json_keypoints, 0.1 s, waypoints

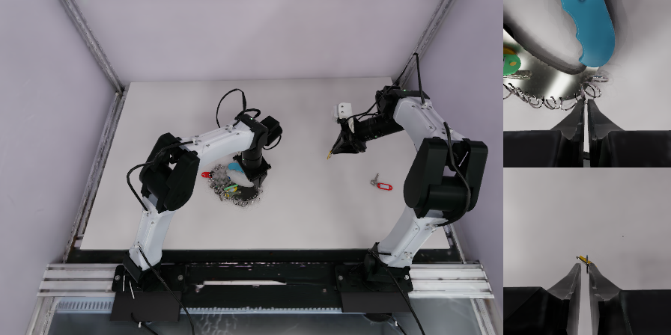R 351 -231 142, 7 79 -61, 100 -9 0, 3. L 287 8 44, 4 5 -100, 50 -87 -2, 0. Camera -115 -1 853, 49 3 -87, 0 -100 -3
{"right": {"points": [342.6, -325.7, 216.1, 339.7, -230.4, 142.3, 363.0, -232.4, 142.4]}, "left": {"points": [282.5, 2.4, 163.6, 292.0, -0.3, 43.6, 282.0, 17.1, 44.0]}}

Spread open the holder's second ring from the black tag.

{"right": {"points": [342.4, -325.7, 216.7, 341.2, -230.6, 142.9, 361.2, -232.4, 143.0]}, "left": {"points": [279.5, 1.4, 154.5, 284.5, -4.3, 34.3, 278.1, 14.6, 34.8]}}
